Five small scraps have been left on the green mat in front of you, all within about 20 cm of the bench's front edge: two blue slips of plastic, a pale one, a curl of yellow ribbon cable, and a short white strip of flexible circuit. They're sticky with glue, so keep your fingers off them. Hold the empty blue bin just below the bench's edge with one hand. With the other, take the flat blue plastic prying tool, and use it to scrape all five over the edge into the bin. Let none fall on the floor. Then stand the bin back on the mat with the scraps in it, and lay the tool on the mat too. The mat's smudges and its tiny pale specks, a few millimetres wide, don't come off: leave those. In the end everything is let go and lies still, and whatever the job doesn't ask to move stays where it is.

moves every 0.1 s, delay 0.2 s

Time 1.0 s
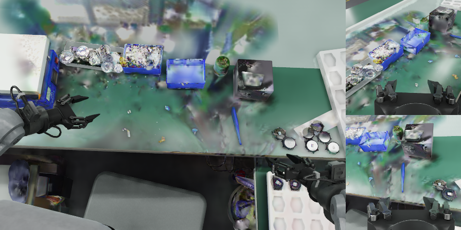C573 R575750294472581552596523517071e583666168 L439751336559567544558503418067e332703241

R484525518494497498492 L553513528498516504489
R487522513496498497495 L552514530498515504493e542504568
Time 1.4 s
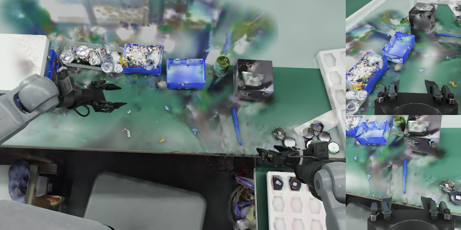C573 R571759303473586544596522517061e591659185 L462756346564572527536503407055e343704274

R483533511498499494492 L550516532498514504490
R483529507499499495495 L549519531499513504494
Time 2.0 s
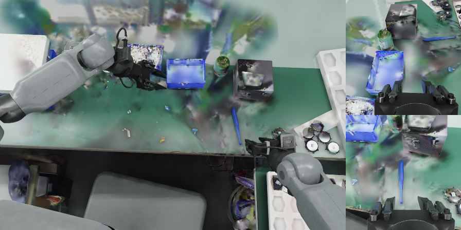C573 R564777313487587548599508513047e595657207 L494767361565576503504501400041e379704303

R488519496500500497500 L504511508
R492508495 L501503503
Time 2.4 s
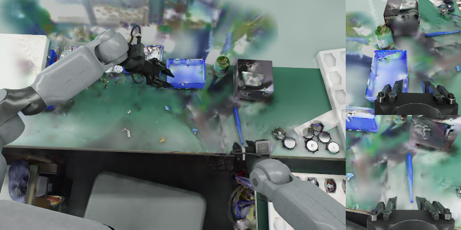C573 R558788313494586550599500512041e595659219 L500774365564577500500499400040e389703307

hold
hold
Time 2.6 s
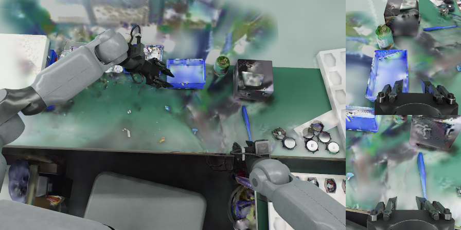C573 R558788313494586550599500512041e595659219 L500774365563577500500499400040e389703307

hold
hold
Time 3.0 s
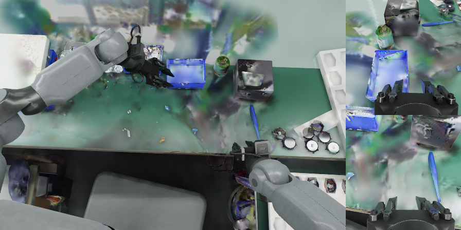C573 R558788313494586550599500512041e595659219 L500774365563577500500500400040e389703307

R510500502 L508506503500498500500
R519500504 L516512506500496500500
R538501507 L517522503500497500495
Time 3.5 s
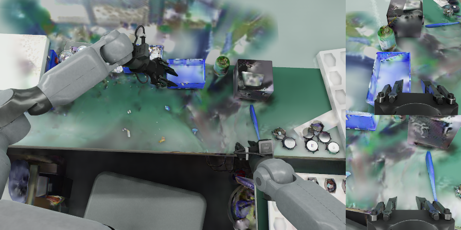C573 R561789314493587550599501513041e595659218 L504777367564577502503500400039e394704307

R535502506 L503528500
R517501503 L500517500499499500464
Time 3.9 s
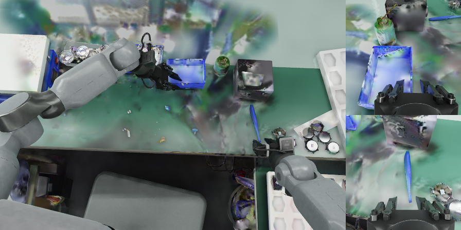C573 R576790316494587550599500512041e595658217 L507787367563578502504500400029e401707306

R501499501
R501499501
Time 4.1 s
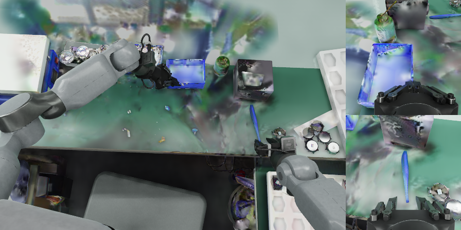C573 R577790316494587550599500512041e595658217 L507788368563578503504500400003e401707306

R501499501
R501499501
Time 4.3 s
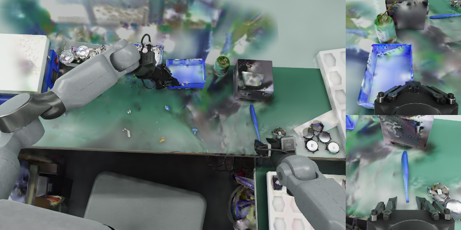C573 R577790316494587550599500512041e595658217 L507788368563578503504500400003e401707306

R501499501
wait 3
R500505510500499500489 L500491499
R498511520500499500489 L500481499
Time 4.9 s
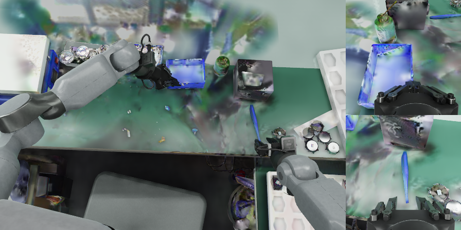C573 R577790316494586550599500512041e595658217 L507788368563578503505500400003e401707306

R496515523499499499485 L501476492
R494516522499498500490 L503475485
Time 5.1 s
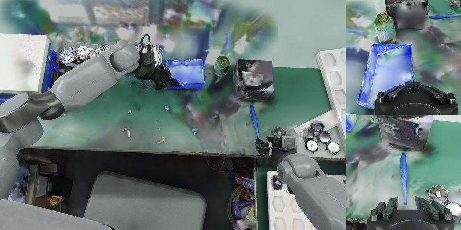C573 R577791319494586550599500512035e595659220 L506787367562578503505499400003e399707306

R495513514500499500494 L503485463501502499498
R497510504 L502494444501503499498
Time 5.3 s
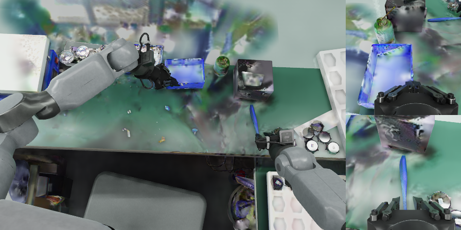C573 R577793323494587550599500512027e594660226 L506783365562578503506499400003e396707305

R497506499499500500493 L503497431500503499498
R499503500499500500493 L504495429500503498498
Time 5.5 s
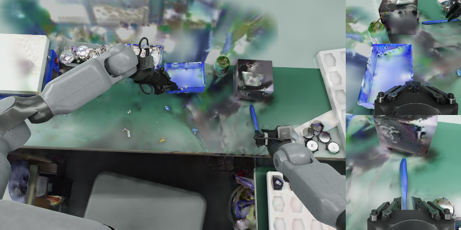C573 R576796326494586550599500513024e594661229 L505781357562578503505500400003e390709303

R499501500500500500491 L504494429500503498498
R499501500500500500494 L502495430
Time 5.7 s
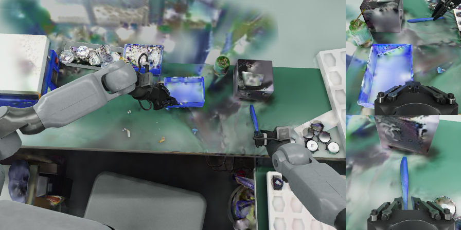C573 R576796326494587550599500513020e593661230 L505782343562578502504500400003e384713298

R498501499500500500493 L503494430500503499498
R498501499500500500495 L503495430500503498498
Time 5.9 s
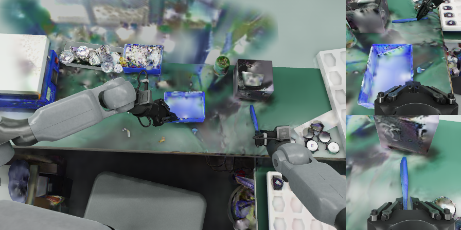C573 R576796326494587550599500513015e593661230 L505782329562578502503500400003e378715293

R498501500500500500488 L499497432502503500498
R499501500500500500488 L499498429501503500498e492481514
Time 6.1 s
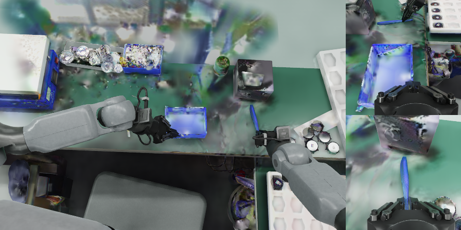C573 R576797326494587550599500513012e593661230 L505781314563578501503499400003e374715292

R499501500500500500490 L500497431501504500498
R499501500500500500490 L500498434500504500498
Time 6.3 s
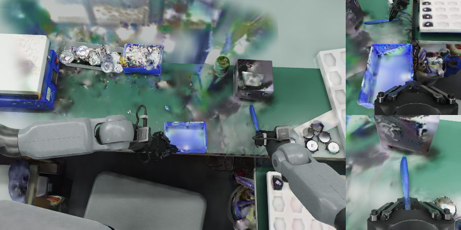C573 R576797326494587550599500513011e593661230 L505782300563578501502499400003e371711294

R499501500500499500490 L501507447
L502517459
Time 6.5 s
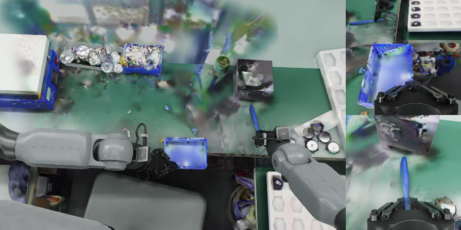C573 R576797326494587550599500513011e593661230 L504782287563578500501500400003e371710295

L502537480e512506501
L503551493e516504504
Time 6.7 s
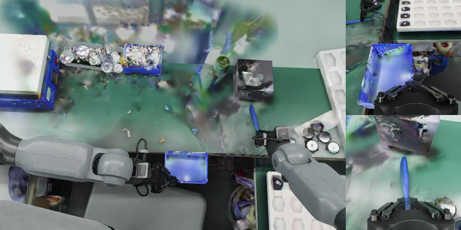C573 R576797326494587550599500513011e593661230 L505784276563578499499499400003e372711294

L499558507
L500556509
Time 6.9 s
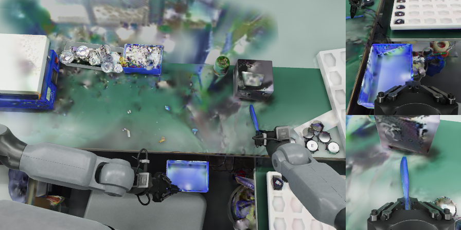C573 R576797326494587550599500513011e593662230 L506792272564577498498498400003e374713293

L501539517
L501522528
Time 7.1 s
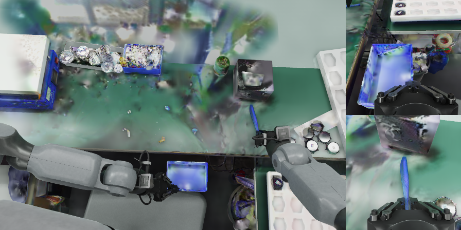C573 R576797326494587550599500513011e593662230 L506803273564577498498499400003e377715293

L504507536
L504500535
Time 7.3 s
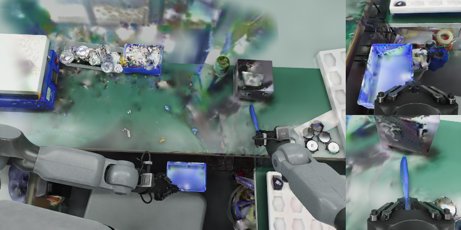C573 R576797326494587550599500513011e593662230 L506811275563578497498498400003e380716293

L504498522
L503498509
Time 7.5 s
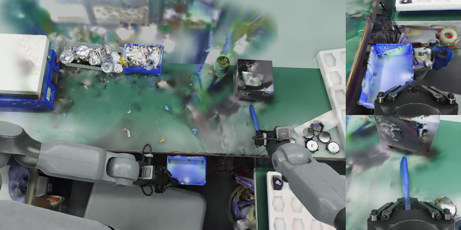C573 R576797326494587550599500513011e593662230 L506812282562578498498499400003e381715294

L503498501
L502498501
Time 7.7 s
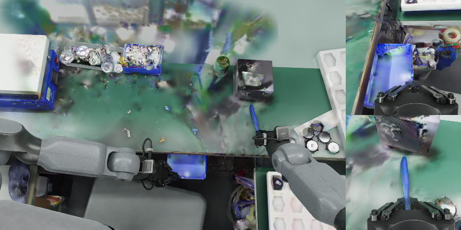C573 R576797326494587550599500513011e593662230 L506812285562578499499499400003e381714295

L502498501
L502498501
L502498501
L501498502
L501499501
hold
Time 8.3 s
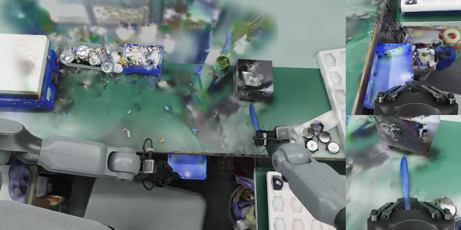C573 R576797326494587550599500513011e593662230 L507812285563578499499499400003e381714295

hold
hold
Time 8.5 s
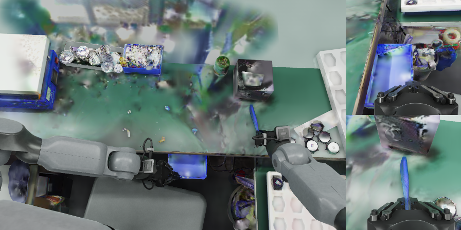C573 R576797326494587550599500513011e593661230 L507812285563578499498499400003e381714296

R499491499
R499481499
R496477503501495500490
R493480506502490499490
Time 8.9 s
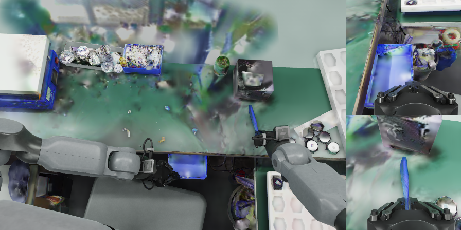C573 R575795325493587549599500514011e594661229 L507812285563578499498499400003e381714296

R484488506502483499490
R477495506501477499490
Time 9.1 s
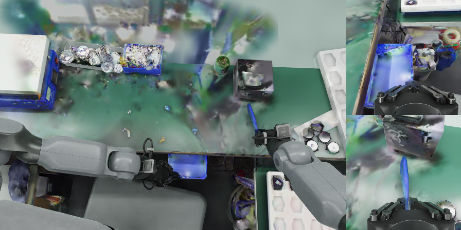C573 R574791326491587549598500519011e594659227 L507812285563578499498499400003e381714296

R476499508501474499490
R474499510502473498490
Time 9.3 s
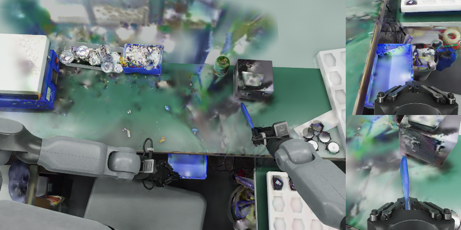C573 R569789326484586548594499534011e594658228 L507812285563578499498499400003e381714296

R475501509502473498490
R473501508501472498490
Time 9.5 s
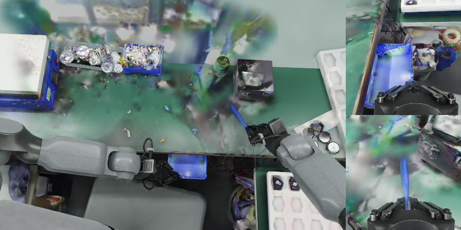C573 R563789328475586545585498552011e593658232 L507812285563578499498499400003e381714296

R475501509501472497490
R473500510502473498490
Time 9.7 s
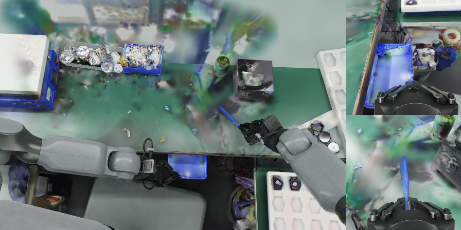C573 R557790329467586539573497568011e592658237 L507812285563578499498499400003e381714296

R473500510502473498490
R473502508501472498490
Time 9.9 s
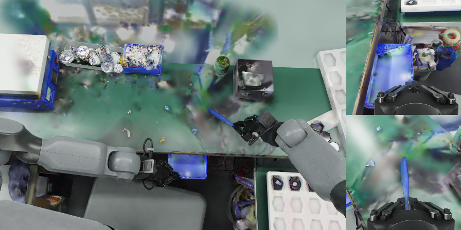C573 R551790330460586533557495582011e589658243 L507812285563578499498499400003e381714296

R474503507501473498490
R475503508501474498490
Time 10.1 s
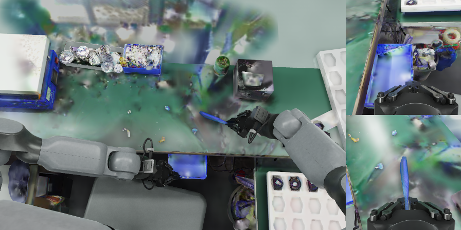C573 R545790332455585525539494592011e586658250 L507812285563578499498499400003e381714296

R480503506501481498490
R486502506501487498490
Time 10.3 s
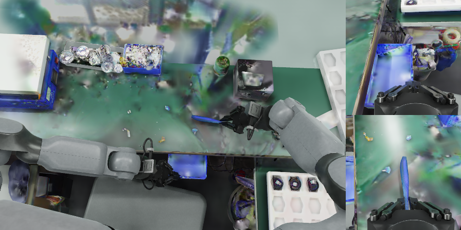C573 R539790333451586517520492598011e583659257 L507812285563578499498499400003e381714296

R493500502500493500490
R499500503
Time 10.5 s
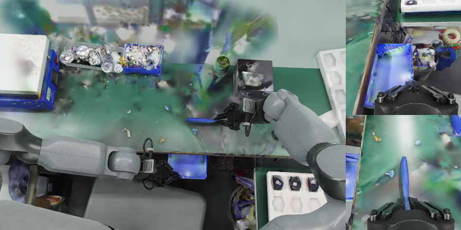C573 R535791334451586511508492599011e579660261 L507812285563578499498499400003e381714296

R502500501
hold
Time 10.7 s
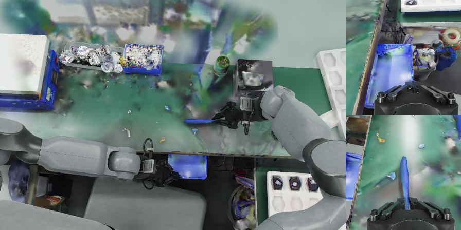C573 R534791334450586509504492600011e578660263 L507812285563578499498499400003e381714296

hold
hold
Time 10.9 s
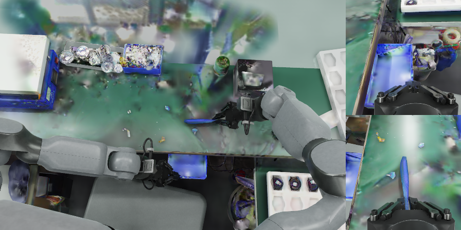C573 R534791334450586509504492600011e578661263 L507812285563578499498499400003e381714296

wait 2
R501509500
R502518500501501499490
R501518497
R499512495
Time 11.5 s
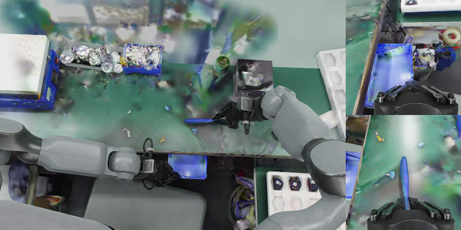C573 R535793335450586510504491600011e578662263 L507812285563578499498499400003e381714296

R500506491
R500504486499500498490
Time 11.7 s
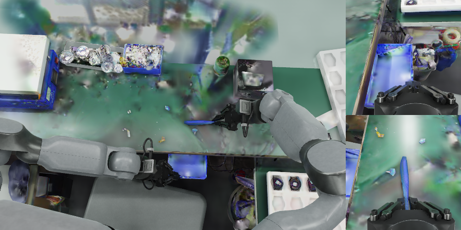C573 R534795334451586510504491599011e578663264 L507812285563578499498499400003e381714296

R501502479
R501501475
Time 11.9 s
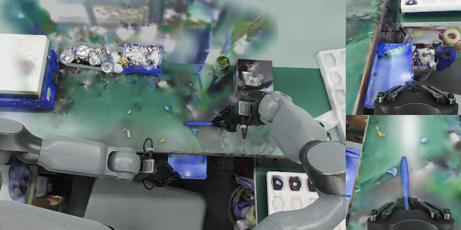C573 R534796333451587510504491599011e578663263 L507812285563578499498499400003e381714296

R502501474
R502501474500501499490
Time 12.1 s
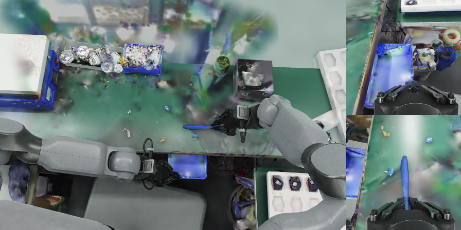C573 R533796329452587510504491600011e579662261 L507812285563578499498499400003e381714296

R502501474
R501501473
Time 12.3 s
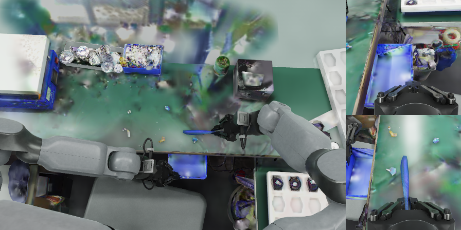C573 R533796324452587510504491599011e582660258 L507812285563578499498499400003e381714296

R501501475499500499490
R501501476
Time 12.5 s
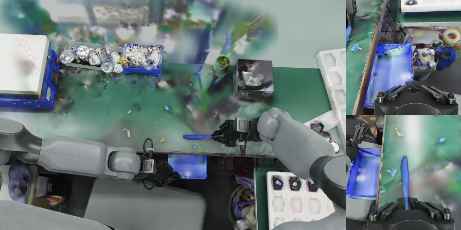C573 R533796319453587510504491599011e584659255 L507812285563578499498499400003e381714296

R501501480
R502501484
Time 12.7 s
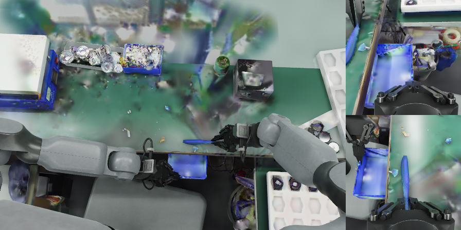C573 R533796315453588510504491599011e585658252 L507812285563578499498499400003e381714296

R502501485500501499490
R502501485
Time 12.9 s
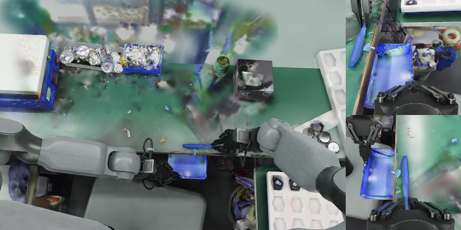C573 R533796311453588510504491600011e586658250 L507812285563578499498499400003e381714296

R501501485
R502501486
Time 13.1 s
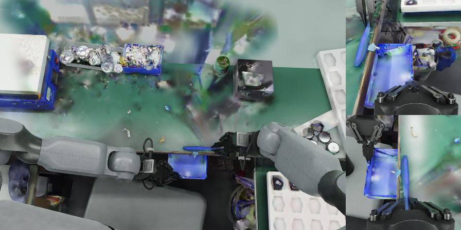C573 R533796309454588510504491599011e587657248 L507812285563578499498499400003e381714296

R502492492
R502484498
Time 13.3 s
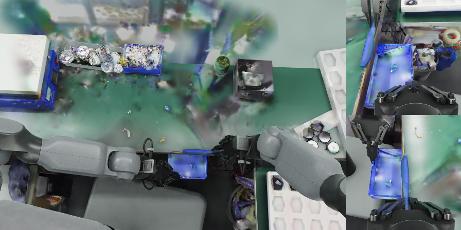C573 R533797306454588510504491599011e588657247 L507812285563578499498499400003e381714296

R502482510
R502486516
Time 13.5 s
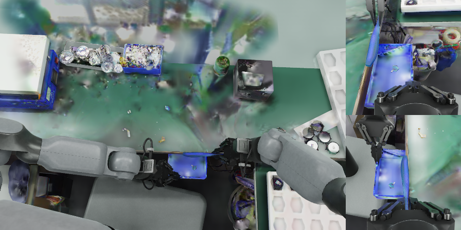C573 R533795304454588510504492600011e589656245 L507812285563578499498499400003e381714296

R502493513
R501497507e501502499
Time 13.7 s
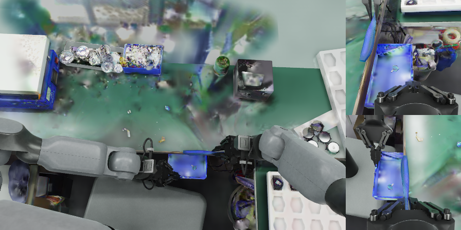C573 R533791306454588509505492600011e589654244 L507812285563578499498499400003e381714296

Re501503497
hold
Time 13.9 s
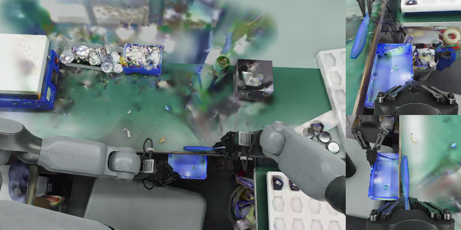C573 R533790308454588510504491599011e589654244 L507812285563578499498499400003e381714296

R501502498
R501502498
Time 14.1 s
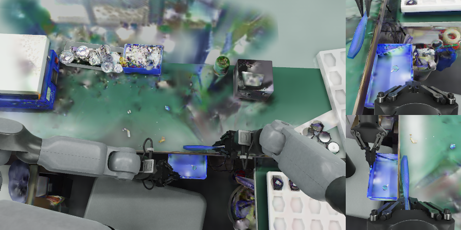C573 R533790309454588510504491599011e589654244 L507812285563578499498499400003e381714296

R501501499
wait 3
R495500509 L487500501
R489500519 L475500501
R477500539 L458501503
